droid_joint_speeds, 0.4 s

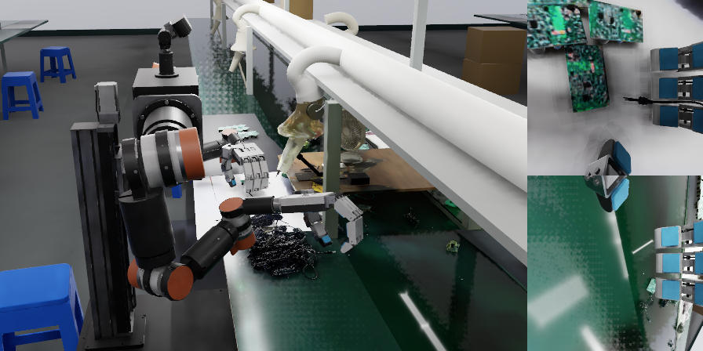R joints 98 -88 45 102 -89 -70 -119, 414 -452 159, 17 -30 -94, -47 81 -34, 52, tips -100 -59 140, -108 -124 141, -83 -143 138, -56 -159 135. L joints -72 -70 -121 103 -110 -100 -94, 247 343 19, -3 1 -100, 70 -72 -3, 41, tips -101 63 137, -102 119 137, -73 132 134, -44 143 127. Camera 42 -1768 838, 13 93 -34, 99 -14 0

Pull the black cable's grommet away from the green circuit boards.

[0.00, 0.00, 0.00, 0.00, 0.00, 0.00, 0.00, 0.62, 0.000, 0.000, 0.000, 0.000, 0.000, 0.000, 0.000, 0.000, 0.000, 0.000, 0.000, 0.000, 0.02, 0.05, -0.06, -0.03, -0.06, -0.04, 0.00, 0.72, 0.000, 0.002, -0.001, -0.005, 0.008, 0.003, -0.001, 0.002, 0.001, 0.002, -0.004, -0.003]
